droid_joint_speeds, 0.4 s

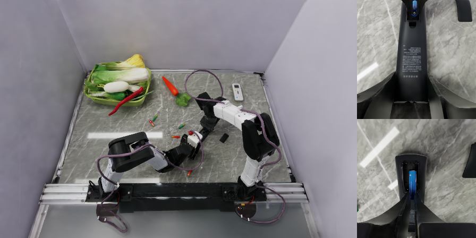R joints 27 105 73 -50 18 65, 321 -160 49, 27 -20 -94, -63 -78 -1, 9. L joints -67 116 42 50 -26 -10, 240 -88 18, 73 -59 -34, -63 -78 0, 47. Camera -181 20 953, 52 -3 -85, -1 -100 2

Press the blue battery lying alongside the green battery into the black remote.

[0.00, 0.01, -0.02, 0.03, 0.00, 0.00, 1.00, 0.00, 0.00, 0.00, 0.00, 0.00, 0.00, 0.98]
